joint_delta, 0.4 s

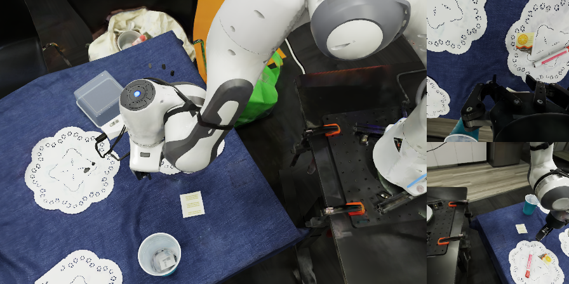R joints -20 44 10 -112 -12 153 -125, 589 -96 68, -1 3 -100, -86 -51 -1, 76. Camera 515 322 1090, -6 -42 -91, -99 15 0

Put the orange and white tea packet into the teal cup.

R462574472537466544443499
